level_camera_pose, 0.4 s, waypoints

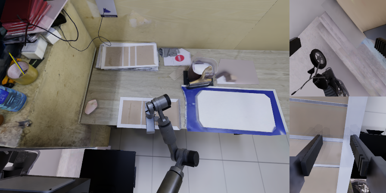R 10 855 143, 0 100 -4, 5 -4 -100, 35. L -838 547 161, 1 95 31, 71 21 -67, 92. Camera 886, -2 94 35, 100 2 0
R503714286500600496505496400035 L291637290501595531571521433092

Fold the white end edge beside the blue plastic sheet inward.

R514709289504600495547494412058
